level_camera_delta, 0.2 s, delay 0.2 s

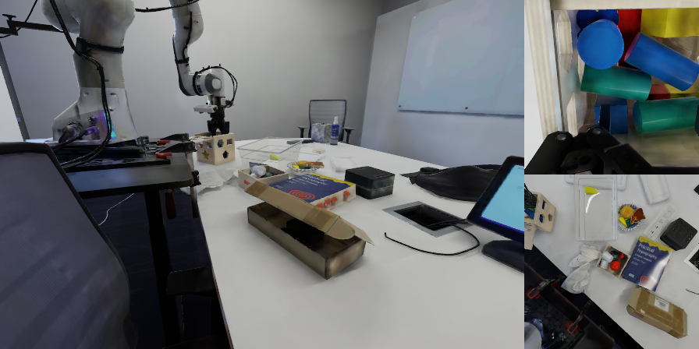R -225 210 1228, 0 100 -1, -79 0 61, 68. Camera 315, 0 31 95, 100 0 0

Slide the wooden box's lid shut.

R501430499500500500501
